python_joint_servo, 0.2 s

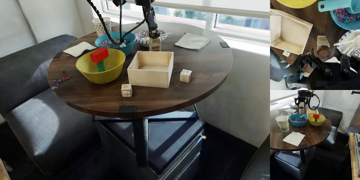R joints -1 33 -9 -83 -2 125 32, 737 -121 102, 11 -12 -99, 64 77 -2, 68. Camera 227 -580 371, 51 61 -61, 71 -70 -11
arm.servo_j([-0.014, 0.577, -0.154, -1.453, -0.033, 2.174, 0.564])
arm.gripper.move(0.068)

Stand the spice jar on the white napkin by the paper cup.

arm.servo_j([-0.027, 0.575, -0.144, -1.492, -0.024, 2.232, 0.522])
